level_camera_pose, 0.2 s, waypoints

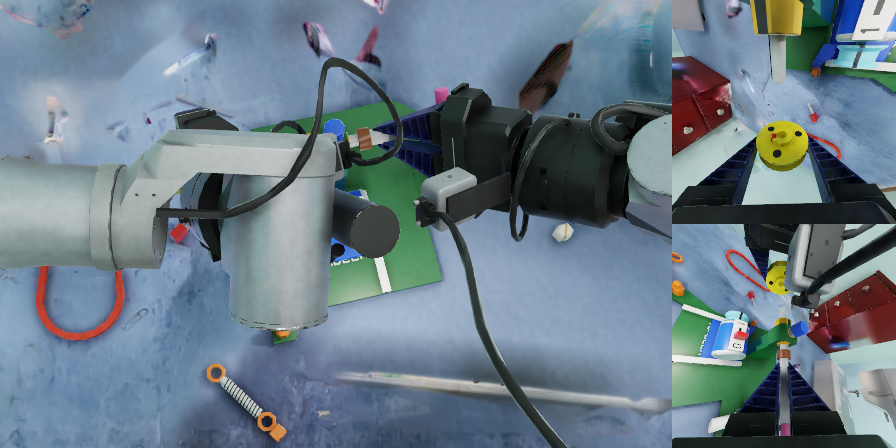R 65 727 292, -83 48 29, -16 -70 70, 12. L -119 731 251, -30 86 42, 21 49 -85, 67. Camera 858, 2 96 27, 100 -3 0
R516682323417548529484430570012 L470683313470586542521549415067

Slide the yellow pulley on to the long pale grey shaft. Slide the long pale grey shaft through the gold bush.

R514682323418548529484430570000 L470683313470586542521549415027
